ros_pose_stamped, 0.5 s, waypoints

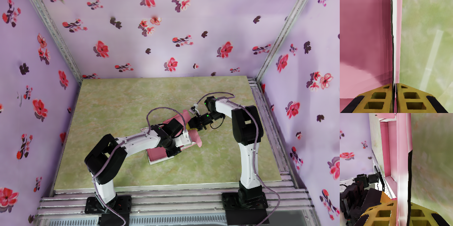R 348 -69 75, -27 88 -40, 13 -38 -92, 1. L 236 -11 59, 7 -39 -92, -96 -28 4, 2. Camera -150 43 986, 55 -2 -84, -3 -100 1
right_pose: {position: {x: 0.3478, y: -0.0695, z: 0.0751}, orientation: {x: -0.826, y: -0.129, z: 0.079, w: 0.543}}
right_gripper: {position: 0.0015}
left_pose: {position: {x: 0.2356, y: -0.0114, z: 0.0588}, orientation: {x: 0.786, y: -0.585, z: 0.148, w: 0.138}}
left_gripper: {position: 0.0024}

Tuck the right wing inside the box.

right_gripper: {position: 0.0000}
left_pose: {position: {x: 0.2357, y: -0.0154, z: 0.0636}, orientation: {x: 0.776, y: -0.594, z: 0.140, w: 0.160}}
left_gripper: {position: 0.0017}
